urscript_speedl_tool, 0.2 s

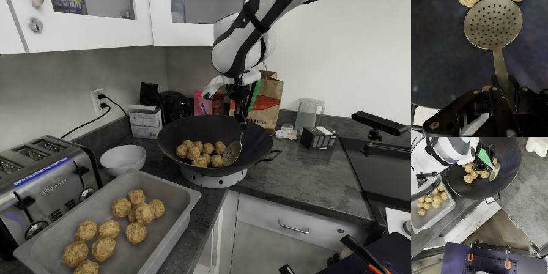R 145 289 666, 26 96 8, 30 -16 94, 17. Camera 492, 0 46 89, 100 -1 0

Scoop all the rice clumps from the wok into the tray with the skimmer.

speedl(in_tool([0.021, -0.005, 0.022, 0.17, 0.28, -0.08]), a=5)
rq_move(255)
